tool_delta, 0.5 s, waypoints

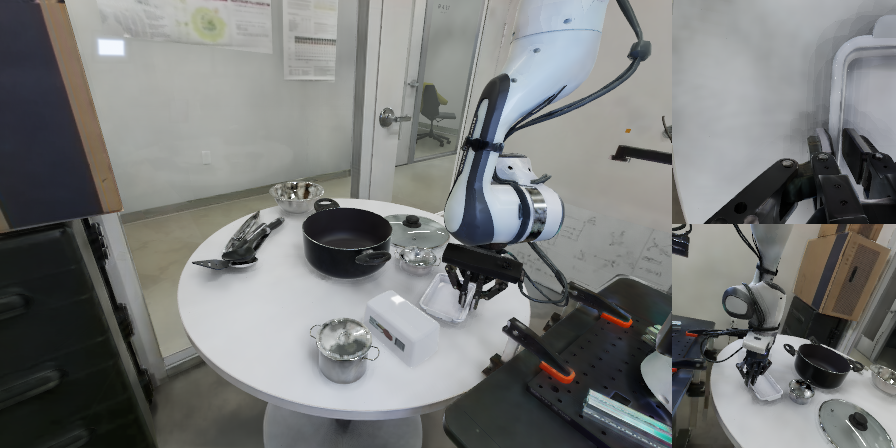R 313 488 586, 0 100 0, -84 0 54, 12. Camera 509, 1 45 89, 100 -2 0

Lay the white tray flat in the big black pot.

R499501412500500500488
